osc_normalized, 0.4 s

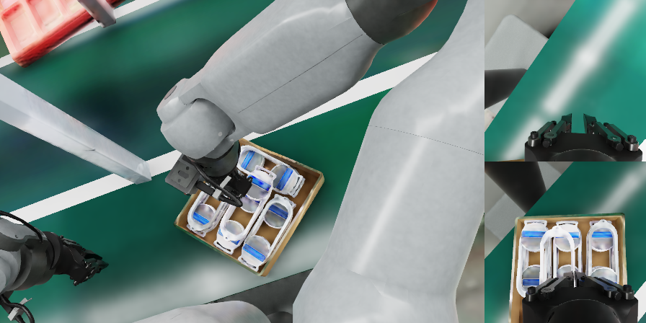R 277 -96 98, -11 13 -99, 73 68 0, 5. L 243 189 105, 1 -1 -100, 82 58 0, 20. Camera 70 -241 865, 33 14 -93, -28 -93 -23

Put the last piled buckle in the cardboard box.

[-0.007, 0.097, -0.002, -0.003, 0.002, -0.017, 1.00, 0.014, 0.162, 0.004, 0.011, 0.003, -0.017, 0.55]
